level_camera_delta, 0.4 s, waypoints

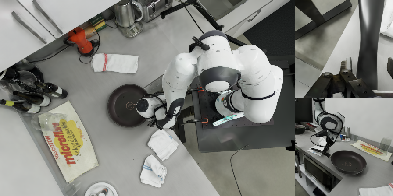R 64 1146 68, 27 95 -15, -45 -1 -89, 54. Camera 1448, 0 98 19, 100 0 0

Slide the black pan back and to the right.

R498507503502500501456
